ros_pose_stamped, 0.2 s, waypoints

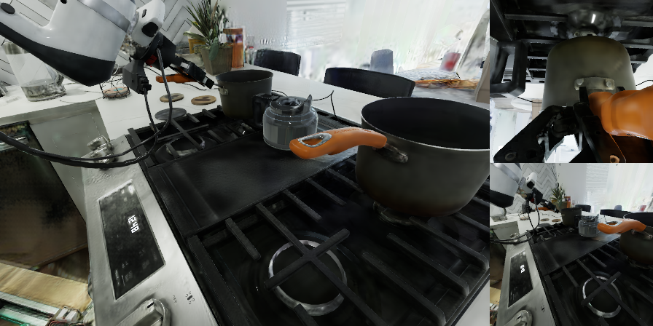R 554 -360 149, 58 -51 -64, 65 76 -3, 30. Camera -46 -639 309, 80 25 -54, 26 -96 -5
pose: {position: {x: 0.5540, y: -0.3596, z: 0.1492}, orientation: {x: 0.306, y: 0.852, z: -0.158, w: 0.395}}
gripper: {position: 0.0297}

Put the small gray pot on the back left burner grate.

pose: {position: {x: 0.5654, y: -0.3649, z: 0.1471}, orientation: {x: 0.314, y: 0.845, z: -0.150, w: 0.407}}
gripper: {position: 0.0000}
